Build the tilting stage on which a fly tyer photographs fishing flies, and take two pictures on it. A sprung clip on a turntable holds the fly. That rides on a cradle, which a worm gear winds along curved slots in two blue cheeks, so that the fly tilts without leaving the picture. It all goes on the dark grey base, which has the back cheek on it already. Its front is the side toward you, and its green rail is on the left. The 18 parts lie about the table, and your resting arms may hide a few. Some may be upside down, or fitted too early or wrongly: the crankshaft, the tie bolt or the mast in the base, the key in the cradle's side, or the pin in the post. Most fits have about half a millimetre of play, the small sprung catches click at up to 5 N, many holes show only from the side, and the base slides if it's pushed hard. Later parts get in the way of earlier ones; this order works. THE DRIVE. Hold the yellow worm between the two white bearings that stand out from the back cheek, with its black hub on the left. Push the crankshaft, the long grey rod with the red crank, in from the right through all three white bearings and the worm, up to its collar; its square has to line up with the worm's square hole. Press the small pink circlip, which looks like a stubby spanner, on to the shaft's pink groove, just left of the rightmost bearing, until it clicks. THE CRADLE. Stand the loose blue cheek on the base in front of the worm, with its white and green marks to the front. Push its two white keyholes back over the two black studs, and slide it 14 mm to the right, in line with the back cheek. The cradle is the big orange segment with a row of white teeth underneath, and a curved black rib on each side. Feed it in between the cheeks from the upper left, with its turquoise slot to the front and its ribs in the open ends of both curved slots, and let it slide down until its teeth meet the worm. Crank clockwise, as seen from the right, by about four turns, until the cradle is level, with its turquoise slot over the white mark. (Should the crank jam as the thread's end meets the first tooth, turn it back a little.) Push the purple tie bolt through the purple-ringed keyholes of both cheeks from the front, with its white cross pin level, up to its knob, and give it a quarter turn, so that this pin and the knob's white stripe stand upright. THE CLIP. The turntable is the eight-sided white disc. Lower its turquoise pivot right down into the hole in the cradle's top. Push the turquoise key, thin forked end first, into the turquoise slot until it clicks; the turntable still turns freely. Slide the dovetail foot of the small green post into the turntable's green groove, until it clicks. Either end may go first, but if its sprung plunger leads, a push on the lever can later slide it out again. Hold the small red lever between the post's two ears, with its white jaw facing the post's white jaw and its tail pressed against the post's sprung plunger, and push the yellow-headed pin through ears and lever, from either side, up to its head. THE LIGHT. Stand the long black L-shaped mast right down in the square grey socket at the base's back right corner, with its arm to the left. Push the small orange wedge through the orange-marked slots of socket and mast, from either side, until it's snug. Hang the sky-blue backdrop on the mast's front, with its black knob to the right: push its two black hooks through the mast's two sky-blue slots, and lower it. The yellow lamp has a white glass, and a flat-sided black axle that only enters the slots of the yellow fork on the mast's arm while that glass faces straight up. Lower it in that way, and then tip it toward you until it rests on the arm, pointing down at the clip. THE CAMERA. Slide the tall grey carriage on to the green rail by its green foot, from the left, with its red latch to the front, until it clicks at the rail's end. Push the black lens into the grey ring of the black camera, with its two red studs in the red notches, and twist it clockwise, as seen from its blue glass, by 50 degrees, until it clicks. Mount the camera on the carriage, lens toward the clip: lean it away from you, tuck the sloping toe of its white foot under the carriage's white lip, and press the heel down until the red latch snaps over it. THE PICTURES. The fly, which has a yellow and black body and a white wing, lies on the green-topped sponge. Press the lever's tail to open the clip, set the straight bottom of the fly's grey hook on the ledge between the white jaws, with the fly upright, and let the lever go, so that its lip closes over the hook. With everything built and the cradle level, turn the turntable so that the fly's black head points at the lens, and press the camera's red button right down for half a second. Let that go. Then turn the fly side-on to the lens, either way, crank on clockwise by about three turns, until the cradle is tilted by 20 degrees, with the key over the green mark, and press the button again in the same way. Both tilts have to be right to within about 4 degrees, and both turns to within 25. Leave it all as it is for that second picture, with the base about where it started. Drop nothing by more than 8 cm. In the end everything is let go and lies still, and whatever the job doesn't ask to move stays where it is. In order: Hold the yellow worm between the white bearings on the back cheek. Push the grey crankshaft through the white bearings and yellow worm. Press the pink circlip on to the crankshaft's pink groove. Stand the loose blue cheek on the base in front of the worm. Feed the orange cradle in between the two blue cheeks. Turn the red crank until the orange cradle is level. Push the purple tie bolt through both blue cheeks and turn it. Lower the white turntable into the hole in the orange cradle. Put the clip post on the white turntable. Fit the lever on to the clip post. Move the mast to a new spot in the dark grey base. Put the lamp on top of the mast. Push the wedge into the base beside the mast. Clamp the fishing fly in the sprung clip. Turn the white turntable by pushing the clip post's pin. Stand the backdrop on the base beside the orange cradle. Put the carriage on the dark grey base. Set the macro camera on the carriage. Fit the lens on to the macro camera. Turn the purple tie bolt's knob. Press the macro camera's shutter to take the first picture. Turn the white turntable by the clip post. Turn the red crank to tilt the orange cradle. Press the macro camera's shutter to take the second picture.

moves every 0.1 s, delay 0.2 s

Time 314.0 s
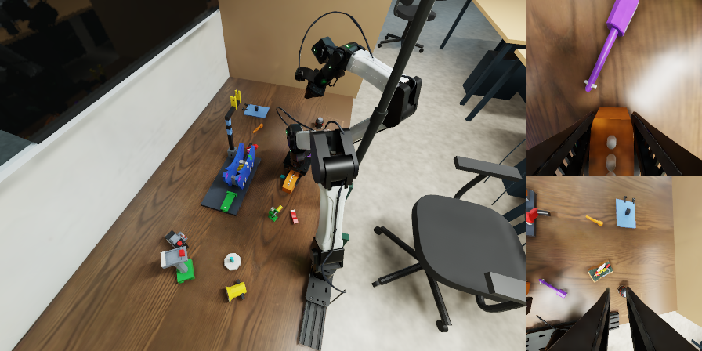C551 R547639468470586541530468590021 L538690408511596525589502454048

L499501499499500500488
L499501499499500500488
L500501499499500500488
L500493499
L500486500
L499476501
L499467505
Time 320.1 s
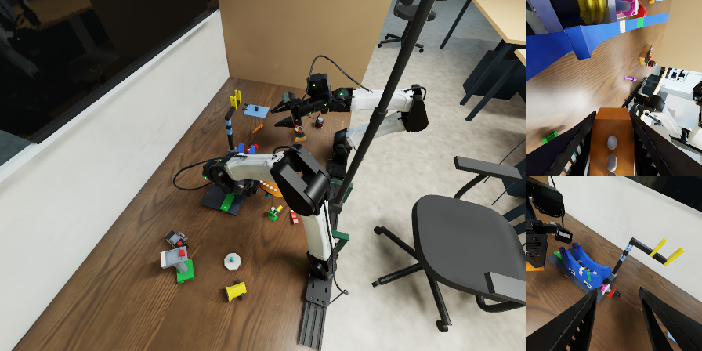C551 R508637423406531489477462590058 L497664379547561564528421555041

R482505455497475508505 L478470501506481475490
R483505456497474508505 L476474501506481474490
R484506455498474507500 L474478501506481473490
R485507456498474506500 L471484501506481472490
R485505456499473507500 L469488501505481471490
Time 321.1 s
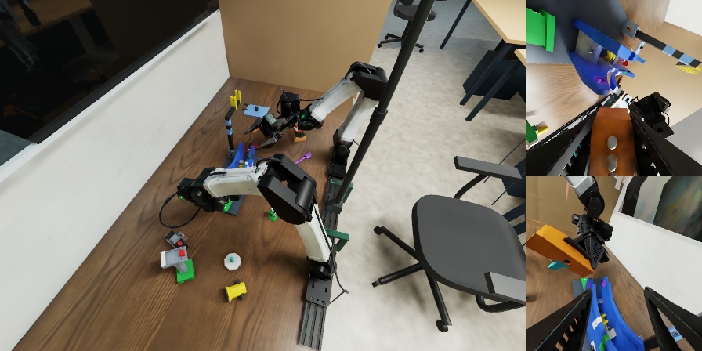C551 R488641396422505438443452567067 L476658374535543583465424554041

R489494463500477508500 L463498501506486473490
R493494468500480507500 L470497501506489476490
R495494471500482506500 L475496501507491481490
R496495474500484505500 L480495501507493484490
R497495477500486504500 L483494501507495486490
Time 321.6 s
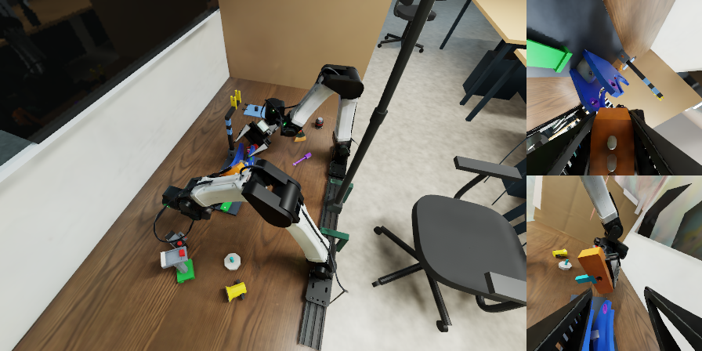C551 R481640385439498421435445552067 L464660373527538589441434546041

R498495479500488503500 L485495501507496488490
R499495482500490502500 L487495501508497490490
R499495482500491502500 L490495501508498491490
R499495483500491503500 L492495501508499492490
R498495482500491503500 L494495502509499493490
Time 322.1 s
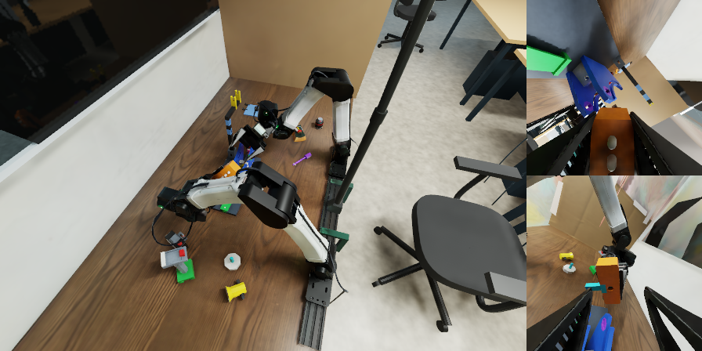C551 R480640381448496415432441544067 L460660373525537589434439544041

R499496484500492502500 L495495501509500493490
R500496487499493501500 L496495501508500493490
R501496489499494501500 L496495501507500494490
R501497490499495500500 L498493502507500497490
R501497491499496499500 L500492502505500499490
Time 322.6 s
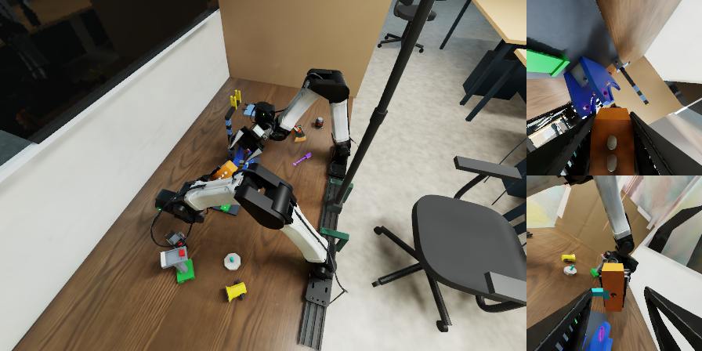C551 R479640378453494412432439541067 L458661373525534591431441541041

R500496491499496499500 L501494501503500499490
R500497493500497499500 L501497500
R500499495 L500499500
R500500498
hold
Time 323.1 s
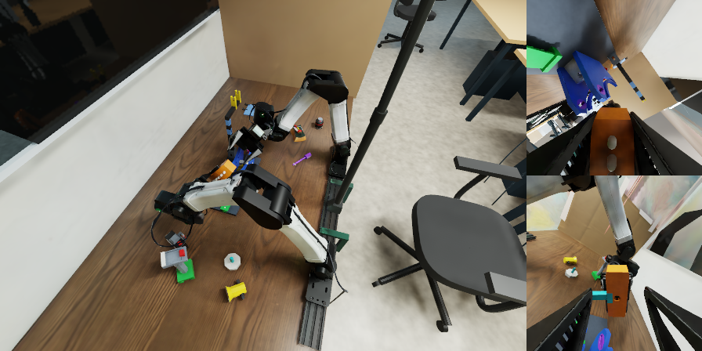C551 R479639376455494411431439539067 L458659373526529592430440539041

hold
hold
hold
R497499495
R494498491499500500500
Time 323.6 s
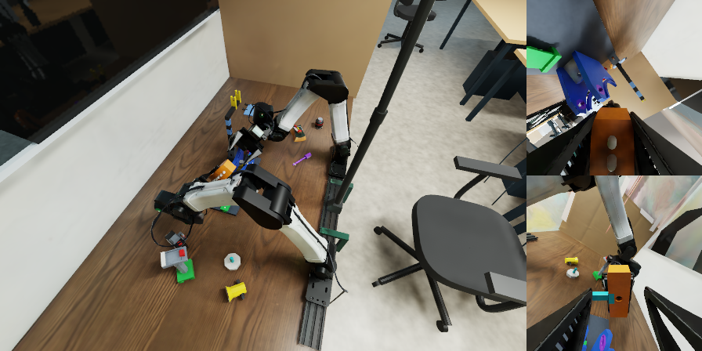C551 R479639376456494410430440538067 L458659373526529592430440538041

R493498487
R491501486
R490502488
R489501490500503498500
R490501493500504499500
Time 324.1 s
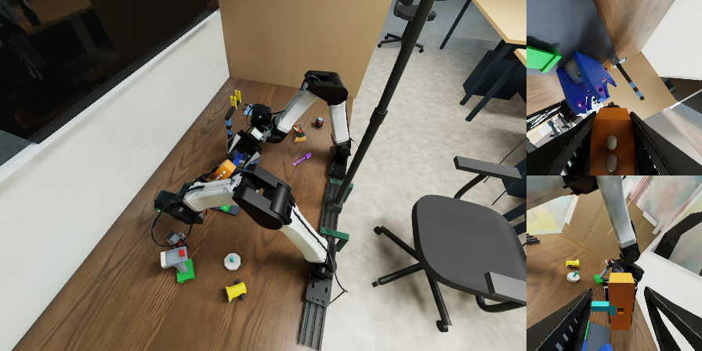C551 R478638370459494409429440536067 L458659373526529592430440538041

R490500495500504501500
R491501495500504501500
R491503497500504501500
R492503497500503500500
R491502496500503501500
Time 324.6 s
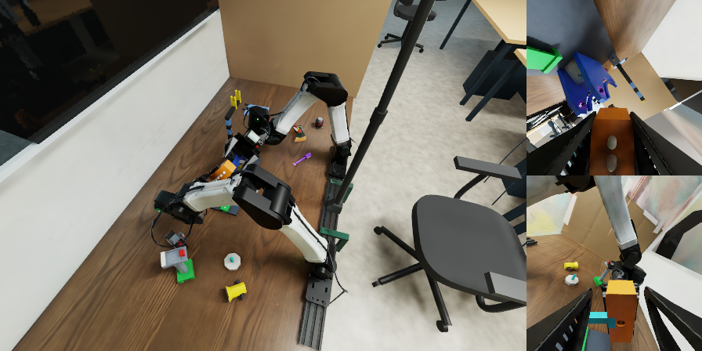C551 R477638367459494409428441536067 L458660373526529592430440539041

R493502498500503501500
R494502500500503500500
R494503502500503500500
R495503502500503500500
R495502502500503501500
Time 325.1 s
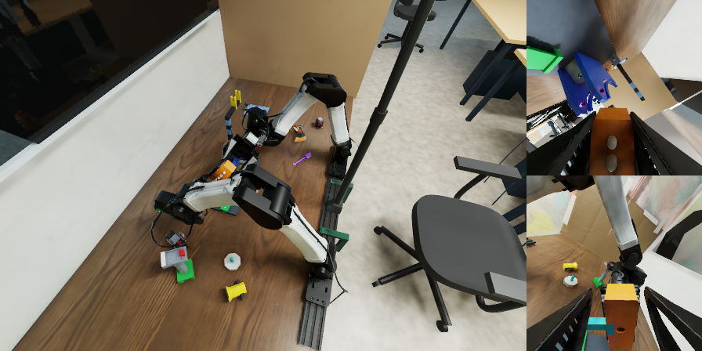C551 R476638365459494409428441536067 L458660373526529592430440539041

R495502502500503501500
R496502502
R497501501
hold
hold
hold
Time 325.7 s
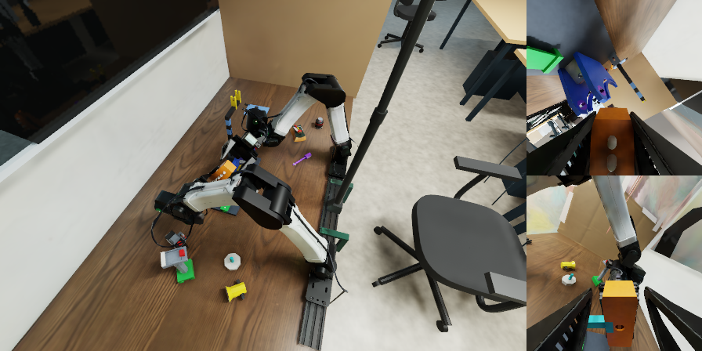C551 R474638366457494410429441538067 L458660373526529592430440539041

hold
hold
R500500500500500500461
R500500500500500500461
R500500500500500499482
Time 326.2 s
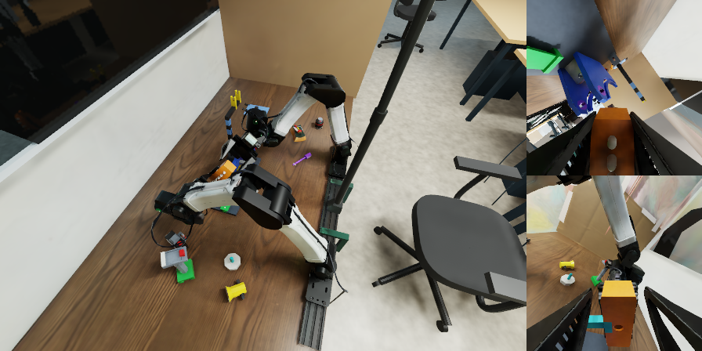C551 R474638366457494410429440538047 L458660373526529592430440539041

R500500500500500500488
R500500500500500500488
R500500500500500500488
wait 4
L500499500500500500514
L501499500500500500512
L501500500500500500508
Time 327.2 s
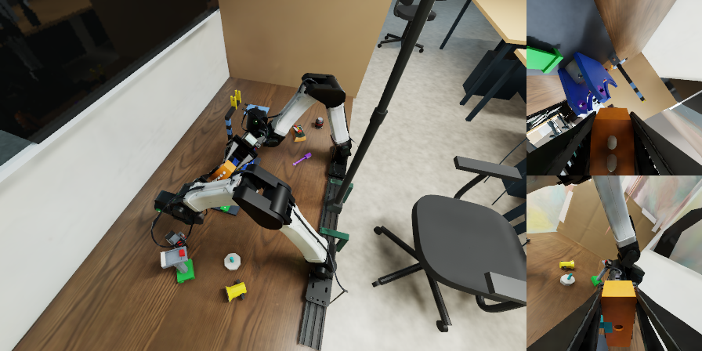C551 R474638365457494410429440538041 L458659373526529592430440539044

L502503502
L503504503
L502503502
L500503496
L498502490
L495500486
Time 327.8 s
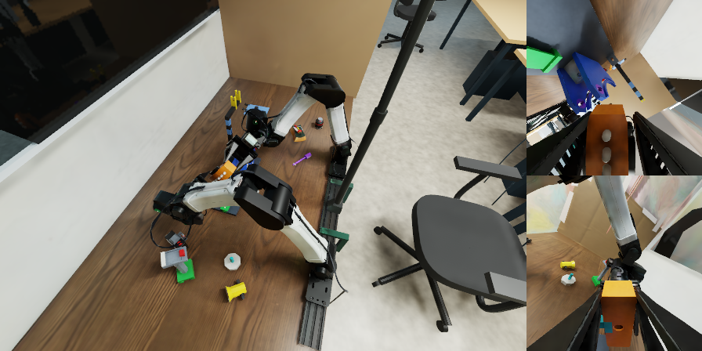C551 R475639365457494410429441537041 L458659372525530592430440538052

R497498503 L491498486
R497499503 L490501488502502503500
R498499503 L491505491502501503500
R499499502 L490507493502501504500
R502499500 L491512492
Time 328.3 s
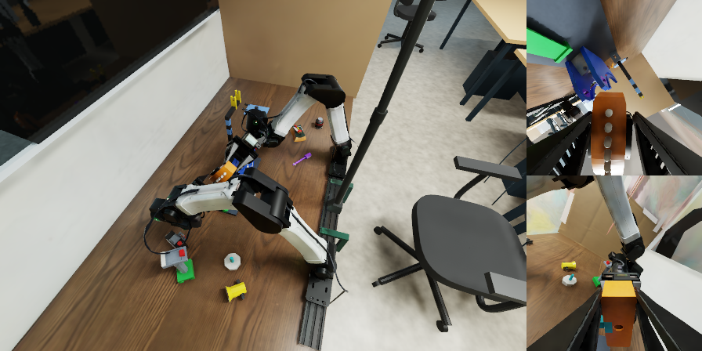C551 R474639365456494410429441538041 L458654366526529592429441538052

R503499499 L490514490
R504499499 L488516488
R504499499 L488517487497500501500
R505499498 L488518489497500502500
R504500498 L489519491497500502500
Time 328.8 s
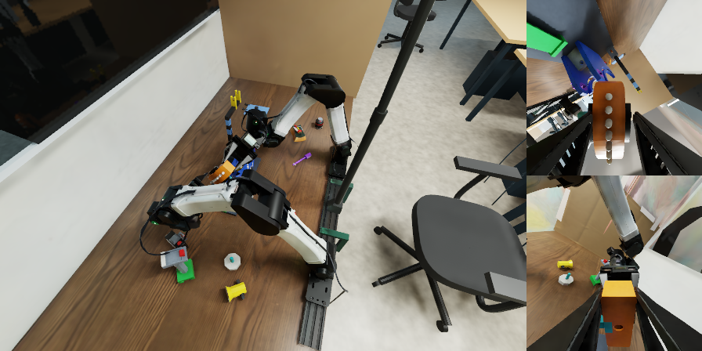C551 R473639365455494411430440539041 L458652364526527593429440537052

R504499499 L490520493497500501500
R503500499 L490520493496500501500
R503499499 L490520493496500500500
R503499499 L490520493496500500500
R503500499 L492519494497500500500
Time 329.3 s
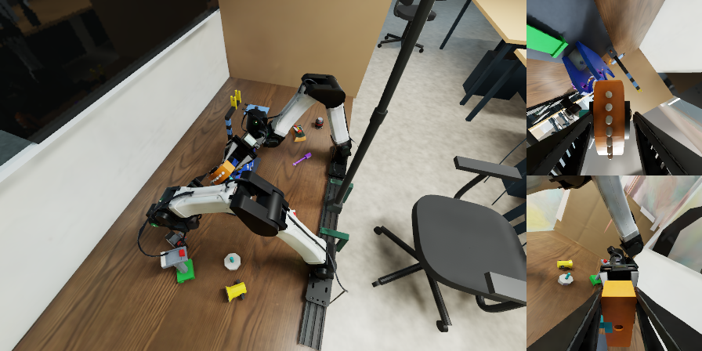C551 R473639365455494411430440539041 L457652364526527593430439538052

L497514496497500500500
R499499501 L501509500497501500500
R497499501 L502505501
R497498501 L502504502
R497498502 L502502502
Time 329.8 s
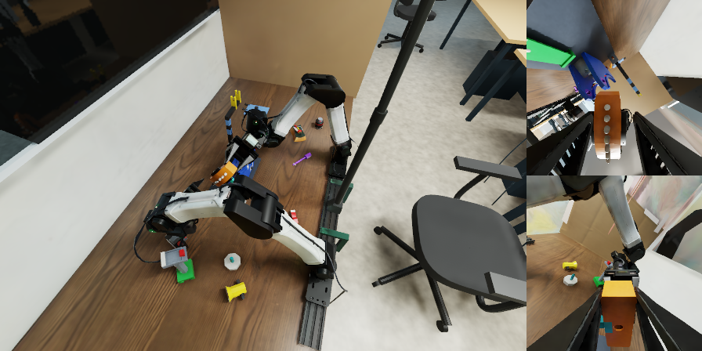C551 R475639365459495409428441536041 L455656362525529592430440538052

R497498502 L502501502
R497498501 L502501502
R498498501 L501501501
R499498501 L501501501
hold
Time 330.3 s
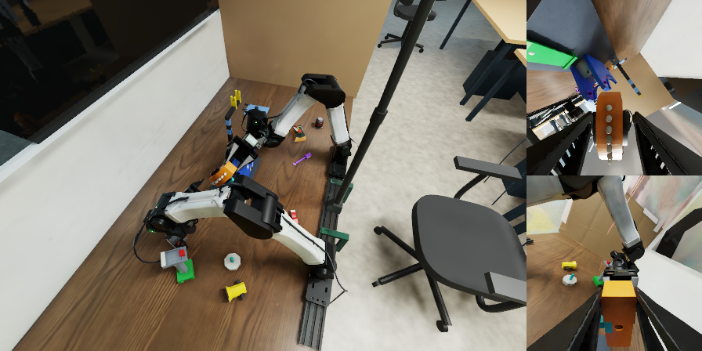C551 R475639365457494410429441537041 L455656362525530592430440539052

hold
hold
hold
R500494502501500496490 L505501501500502504500
R500490505503500491490 L508502502499503508500
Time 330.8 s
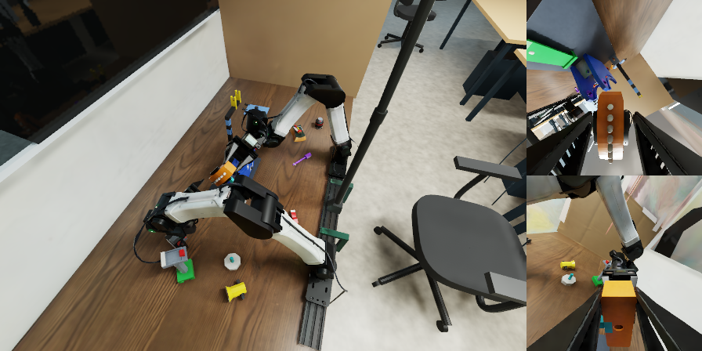C551 R474639365457494410429441538041 L455656362525530592430440539052

R499478508504500488490 L513502503499505515500
R498461511505500491490 L517498503499507521500
R495450512505500494490 L519490503499508526500
R494447512505499494490 L518485503500509530500
R493453516505499493490 L518486502500509530500
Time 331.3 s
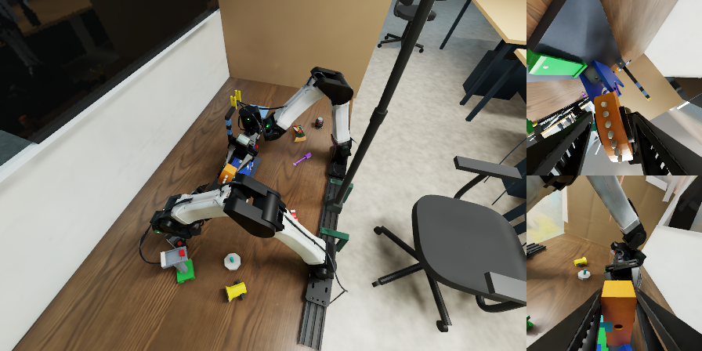C551 R475641367457515411413466536041 L459662362526535590440433543052

R492457516504499493490 L518489502499508529500
R495463512503497492490 L517491502499508529500
R496468510502495491490 L517490502499508529500
R495479508501495492490 L517490502500508529500
R493493506500494492490 L516491501500508529500
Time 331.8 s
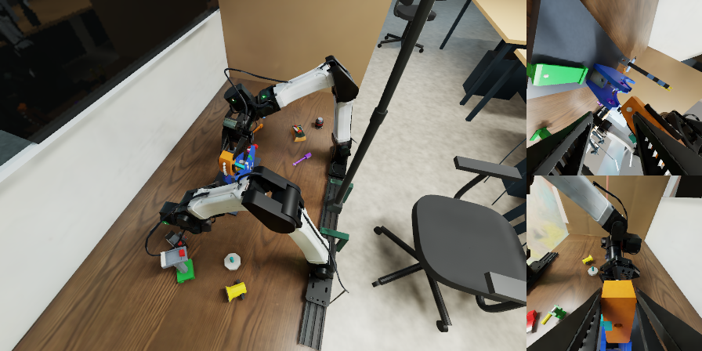C551 R474630373462535414408489537041 L465662363521543588470417548052

R494508503498494492490 L516491501500507529500
R495513500497495495490 L516492501500507529500
R497510499496495498490 L516492501500507529500
R500508498496495499490 L516492502500507528500
R501505498495495500490 L516493502500506528500
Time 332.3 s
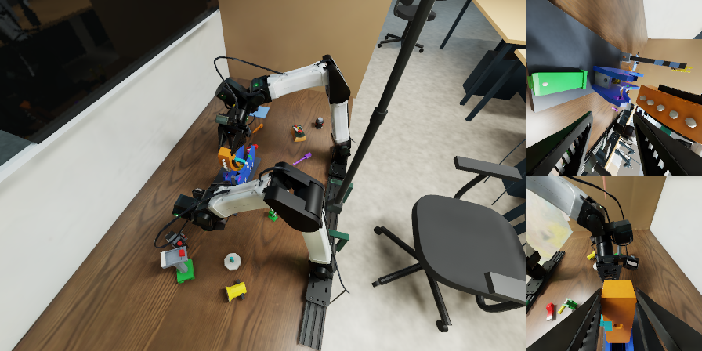C551 R472633375466542416407498536041 L471663364513548587503412548052

R501505498495495500490 L515493502500506529500
R502505498495495499490 L515493501500505528500
R503505498495495498490 L515494501500505528500
R503505498495495498490 L515494501500505528500
R502505498495495498490 L515495501500504528500
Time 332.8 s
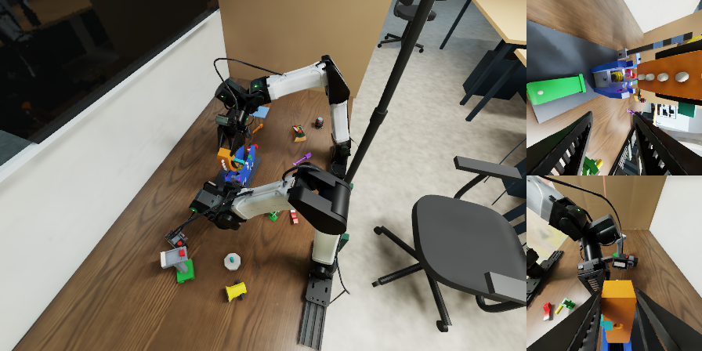C551 R471633375466541416407496536041 L477664365502549587536419546052

R503503498496496498490 L514495501501504528500
R503500498496496499490 L514496501501503528500
R504496498497497500490 L514496501501503528500
R503497498498498500490 L515497501501502527500
R502498499 L514497500501502527500
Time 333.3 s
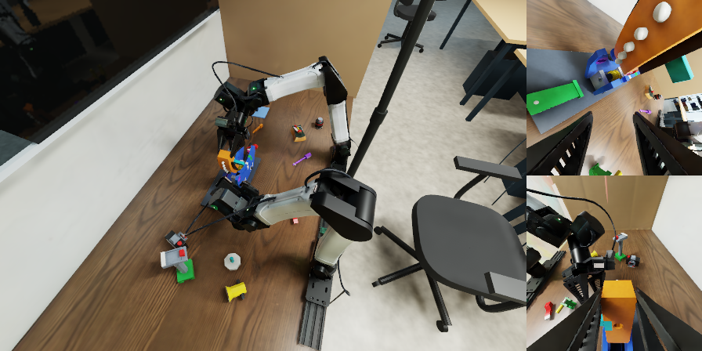C551 R471634375469539413406499533041 L484664366490545589564435540052

L514497500501501527500
L514498501502500527500
L513498501502500525500
L509499499501499518500
L506498499500499516500
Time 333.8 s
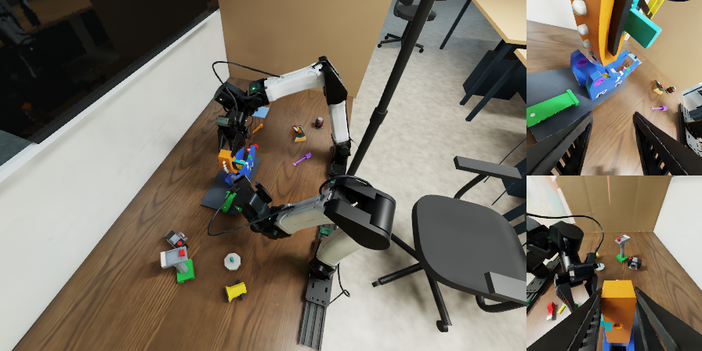C551 R472634375470538413405499532041 L491665367479535591584458535052

L504495500501498515500
L505494501501499515500
L504495500501498513500
L504495500501498513500
L504495500502498513500
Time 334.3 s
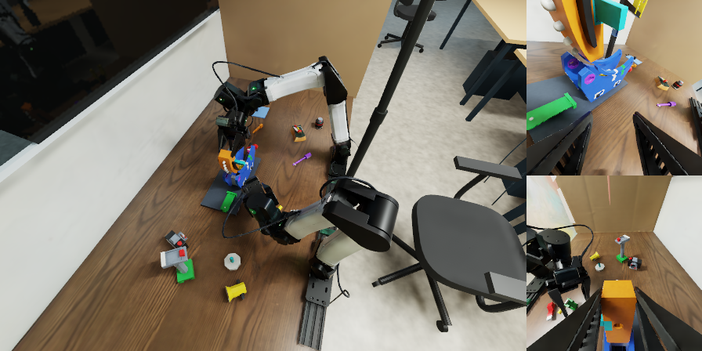C551 R472634375470538413405499532041 L495666368475530592589470534052

L502497500501498510500
L500499499499498506500
L498500499499498504500
L498498499499499504500
L498498500499499503500
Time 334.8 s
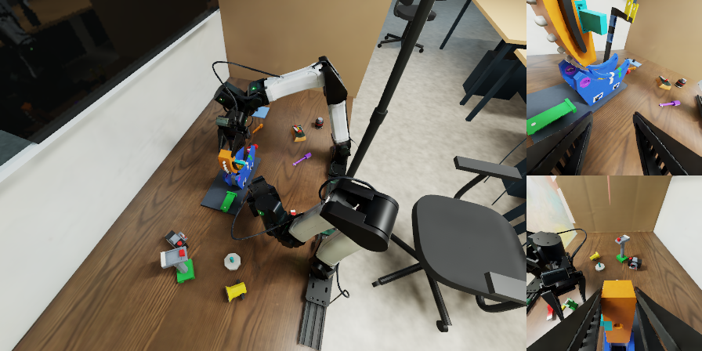C551 R472634375470538413405499532041 L496665368471525592591477534052

L498498500499499503500
L498498500
L498497500
L499497500
L499497500
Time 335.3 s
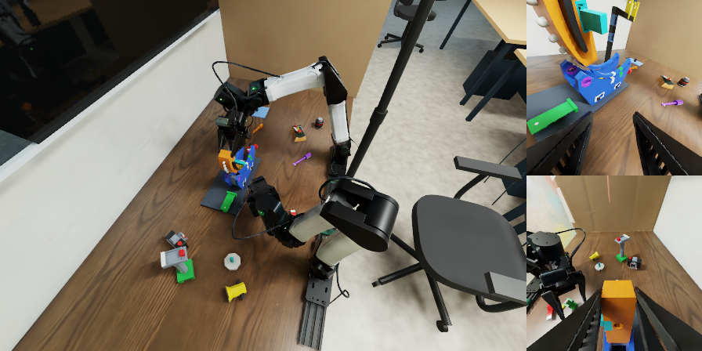C551 R472634375470539413406499533041 L496665367470526592591480535052

L500497500
hold
hold
hold
hold
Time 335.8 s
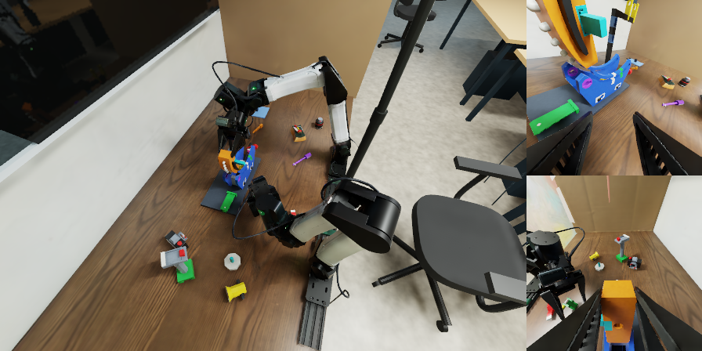C551 R472634375470539413406499533041 L496665367470525592591481535052

R500501500
R500503500
R501505500
R500506499501500500490
R499505499
R499506499
R499508499
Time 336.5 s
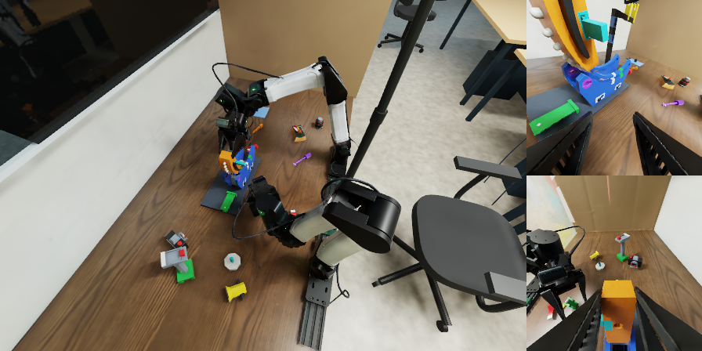C551 R472635375470539413405500533041 L496665367470525592591480535052

R499510499502501500490
R499511499
R499513500503502499490
R498515500503502499490
R498517501504502498490
R497517501504502498490
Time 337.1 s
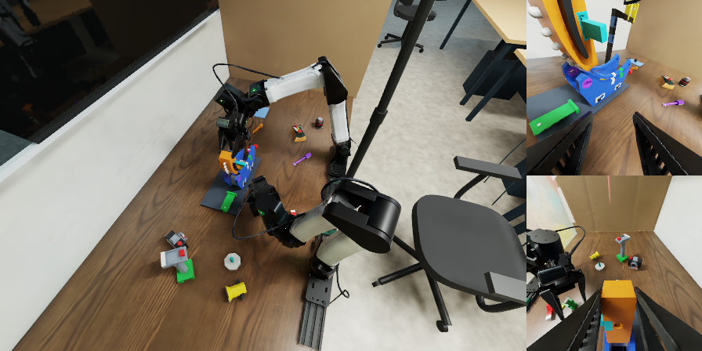C551 R472635375470538413405499532041 L496665367470525592591480535052

R497516501504502498490
R497516501504502498490
R497516501504502498490
R497516501504502498490
R497516501504502498490
R498515501503502498490
R498515501503502498490
R498515501503502498490
R498515501503502498490
R498515501503502498490
R497515501503502497490
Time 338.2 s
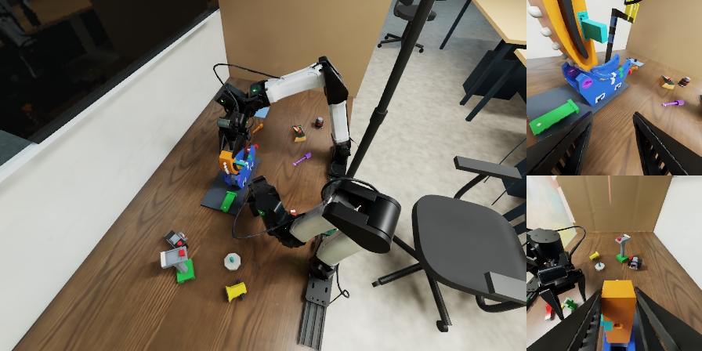C551 R472635375469538413405498532041 L496665367470525592591480535052

R497515501503502497490
R497514501503502497490
R497515501503502497490
R497515501503502497490
R498511501503502497490
R498507501502502498490
R498503501
R499499500
R499498500502502499490
R498496501502502499490
R498495501502502499490
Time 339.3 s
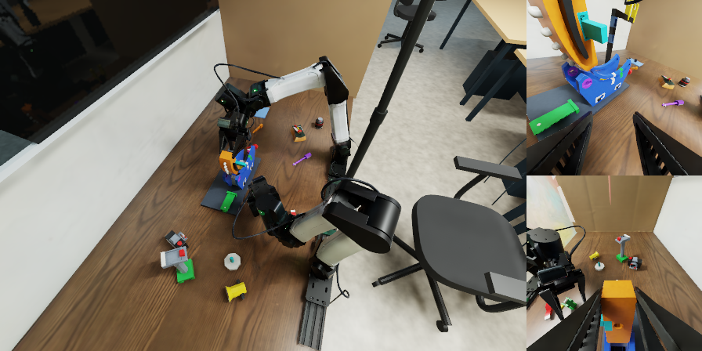C551 R473635375469538413405497532041 L496665367470525592591480535052

R497495502502502499490
R496495503
R495494504
R495494504
R495494504
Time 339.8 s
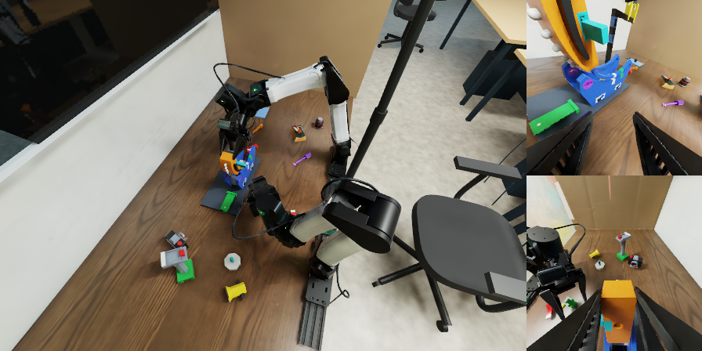C551 R473636374469541414405497532041 L496665367470525592591480535052

R495494504
R495494504
R495494504
R496494504
R496495504
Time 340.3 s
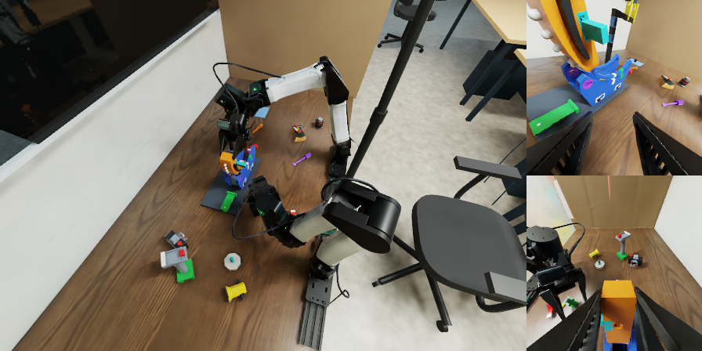C551 R473636374470542415406498533041 L496665367470525592591480535052

R497495504
R498495504
R498496503
R499496502
R500496500
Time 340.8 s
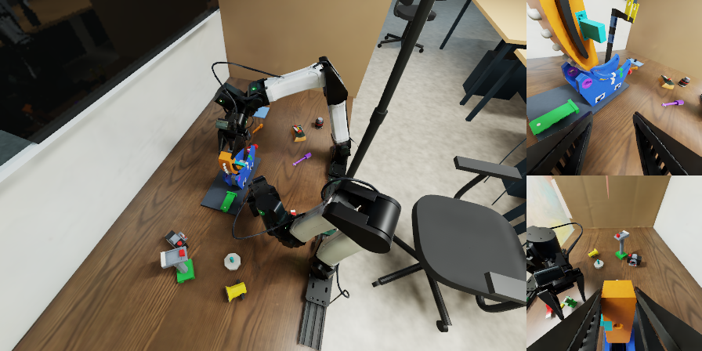C551 R472635375469543415406499534041 L496665367470525592591480535052

R502492495
R503489494498497503490
R503489494498497503490
R503490494498498503490
R503490494498498503490
R503490495499498502490
R503492497
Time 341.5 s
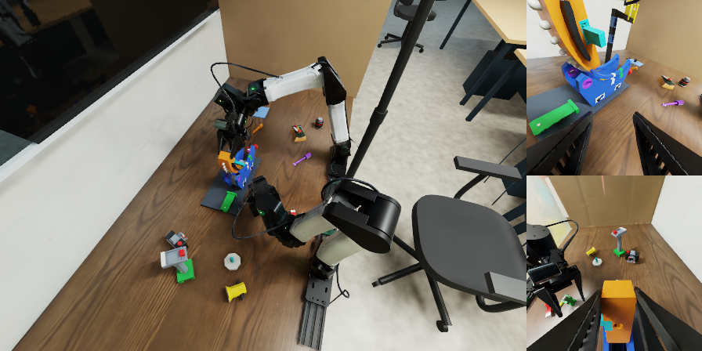C551 R471637376468544416407501536041 L496664367470525592591480535052

R502492498
R502494498
R502495498
R502496498
R502496499
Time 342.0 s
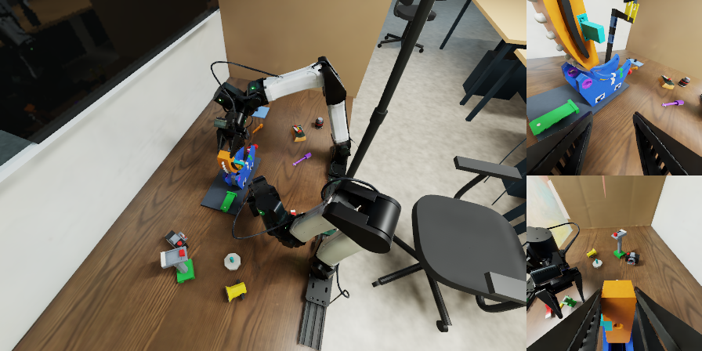C551 R471636376468543416407500536041 L496664367470525592591480535052

R502497499
R502497499
R502498499
R502498499
R501498499
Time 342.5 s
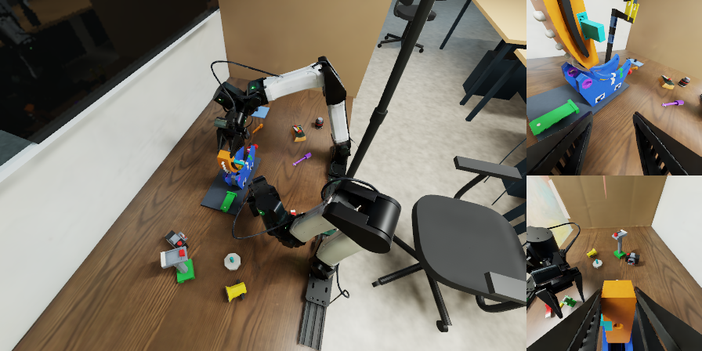C551 R471636376468543416406499535041 L496664367470525592591480535052

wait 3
R501501499
R501501499499499500490
R501501498
R502501498
R502502498
R502503499
R501505499
R501508500
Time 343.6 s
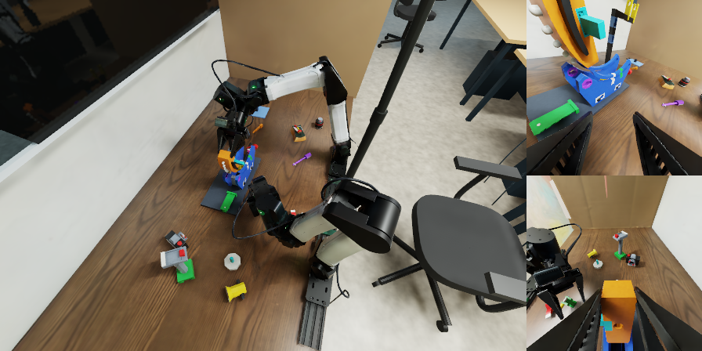C551 R471635375468542415406498534041 L496664367470525592591480535052

R502510500
R503512500
R503514500
R503514500
R503513500
